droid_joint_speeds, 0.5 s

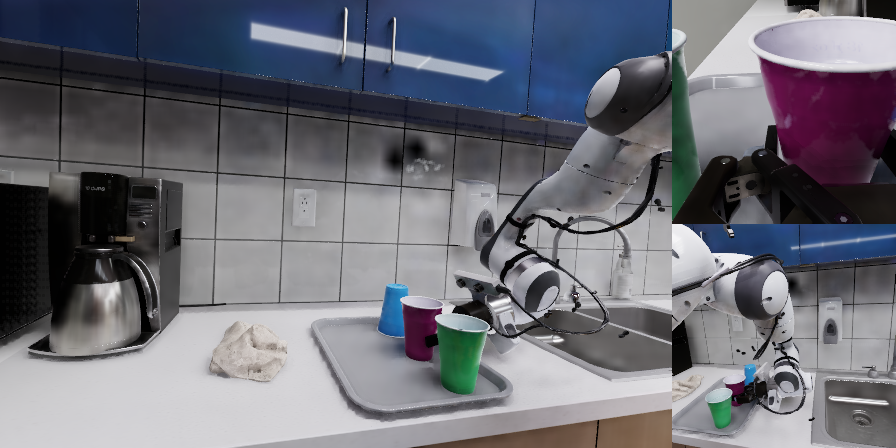R joints -33 50 16 -103 57 100 30, 556 64 50, -1 98 -21, 100 1 -2, 72. Camera -61 439 311, 96 -28 -4, -27 -96 5

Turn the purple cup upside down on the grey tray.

[-0.01, 0.02, 0.02, 0.01, -0.01, 0.00, 0.00, 0.17]
